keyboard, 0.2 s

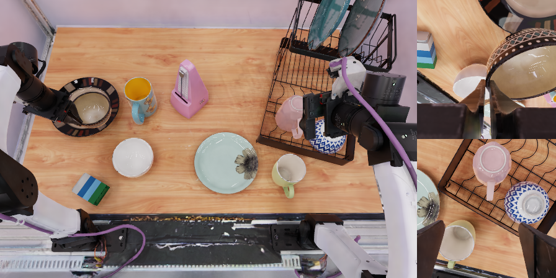R 279 582 290, -16 73 67, 97 -2 26, 85. L -350 669 321, 3 100 3, 33 -4 94, 4. Camera 819, 2 93 37, 100 -2 0

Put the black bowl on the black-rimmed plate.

L> a16 f14 w20 q15 x4
